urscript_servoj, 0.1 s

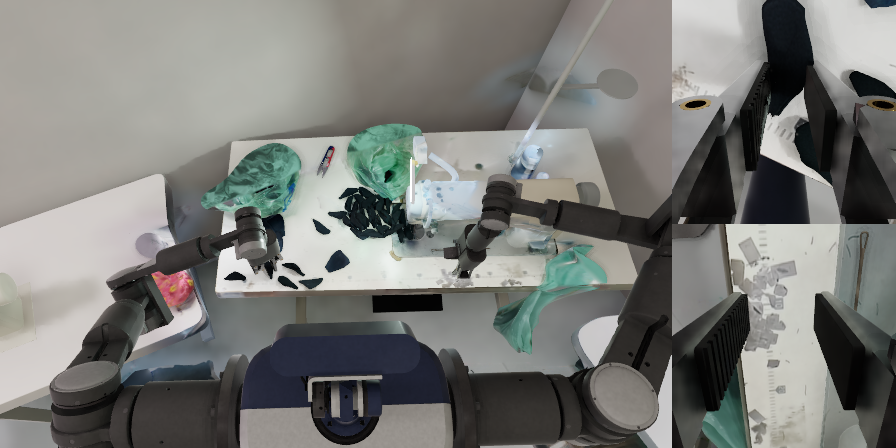R joints -7 51 -2 -111 77 85 -17, 379 -309 91, 10 -1 -99, 99 -1 10, 35. L joints -127 -77 160 -109 -40 107 -109, 406 199 22, 0 1 -100, 50 -87 0, 19. Camera -44 3 1221, 44 0 -90, -2 -100 -2
servoj([-0.1180, 0.8866, -0.0358, -1.9333, 1.3454, 1.4768, -0.2914]) # right
rq_move(135) # right
servoj([-2.2107, -1.3457, 2.7979, -1.9104, -0.7057, 1.8701, -1.8980]) # left
rq_move(191) # left

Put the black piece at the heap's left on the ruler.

rq_move(130) # right
servoj([-2.1922, -1.3493, 2.7916, -1.9114, -0.6937, 1.8684, -1.8945]) # left
rq_move(196) # left
